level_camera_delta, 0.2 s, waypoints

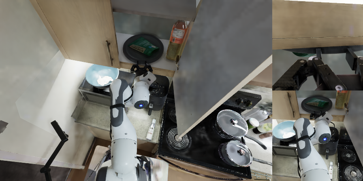R 38 653 640, 4 14 99, -100 0 4, 49. Camera 1320, 0 84 54, 100 0 0

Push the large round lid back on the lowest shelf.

R493493477500500500499
